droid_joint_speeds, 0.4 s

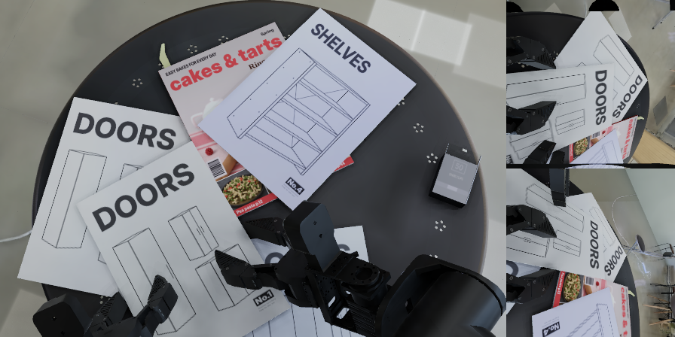R joints -35 -42 64 -111 -61 37 4, 372 67 25, 17 75 -64, 86 -43 -28, 61. L joints 49 7 -13 -146 46 24 54, 265 179 23, 59 14 -79, 56 -78 28, 60. Camera 197 -8 941, 30 9 -95, 27 -96 0

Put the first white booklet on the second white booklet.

[0.00, 0.01, -0.02, -0.09, -0.06, 0.07, -0.10, 0.44, -0.16, 0.20, -0.13, 0.01, 0.14, -0.13, 0.26, 0.44]
